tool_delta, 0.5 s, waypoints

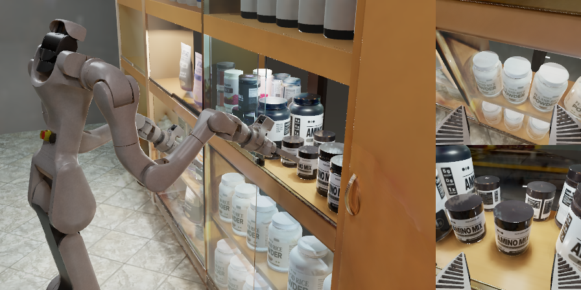R 253 695 1785, 66 53 54, 63 0 -77, 119. L -124 881 2183, 55 67 49, 67 0 -74, 119. Base. Camera 813, 0 34 94, 100 0 0

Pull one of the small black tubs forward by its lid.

R535511548501499499500 L500500500 B500500500
